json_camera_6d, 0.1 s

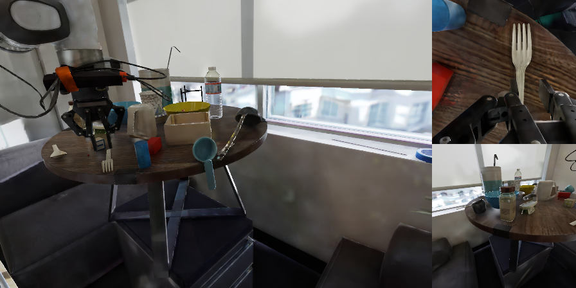R -282 1 568, 6 94 35, -92 18 -34, 30. Camera 241, -5 -93 -37
{"arm": {"position": [-0.282, 0.001, 0.568], "rotation": [0.379, 0.303, -0.874, -0.924, 0.183, -0.337], "gripper": 0.030}}

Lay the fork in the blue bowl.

{"arm": {"position": [-0.279, 0.001, 0.568], "rotation": [0.403, 0.313, -0.860, -0.914, 0.193, -0.358], "gripper": 0.031}}
